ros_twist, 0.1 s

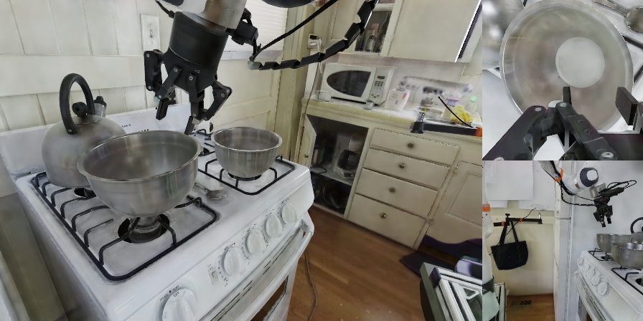R 655 40 207, 39 -4 -92, -91 -14 -38, 50. Camera 400 379 330, 33 -84 -42, -92 -38 4

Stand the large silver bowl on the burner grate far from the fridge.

twist: {linear: {x: -0.065, y: 0.011, z: -0.017}, angular: {x: 0.05, y: 0.16, z: -0.07}}
gripper: {position: 0.050}
